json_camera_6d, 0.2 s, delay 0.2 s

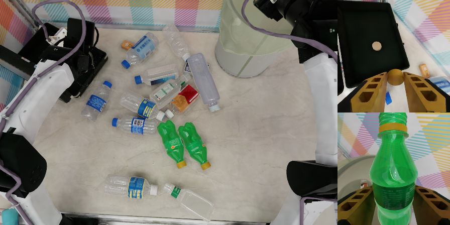R 256 -316 529, -8 -77 64, 57 -56 -60, 58. L -280 -185 725, -29 -28 91, 68 -73 -1, 29. Camera 753, 0 -30 -95
{"right": {"position": [0.256, -0.316, 0.529], "rotation": [-0.817, -0.317, -0.481, 0.571, -0.556, -0.604], "gripper": 0.058}, "left": {"position": [-0.280, -0.185, 0.725], "rotation": [-0.671, -0.622, -0.405, 0.682, -0.731, -0.007], "gripper": 0.029}}

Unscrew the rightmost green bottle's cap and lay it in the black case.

{"right": {"position": [0.287, -0.347, 0.560], "rotation": [-0.628, -0.441, -0.641, 0.778, -0.368, -0.510], "gripper": 0.051}, "left": {"position": [-0.321, -0.185, 0.768], "rotation": [-0.628, -0.648, -0.431, 0.656, -0.739, 0.157], "gripper": 0.023}}
